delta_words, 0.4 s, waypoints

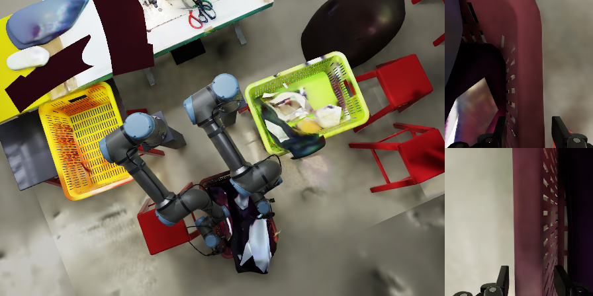R 248 1917 -275, 15 99 -4, -94 13 -31, 48. L -86 1919 -537, 8 97 -24, -95 0 -31, 48. Camera 2086, -3 100 6, 100 3 0

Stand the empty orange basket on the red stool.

R left 1 up 79 away 1 tipaway 0 open 1 L left 3 up 86 near 3 tipaway 0 open 1
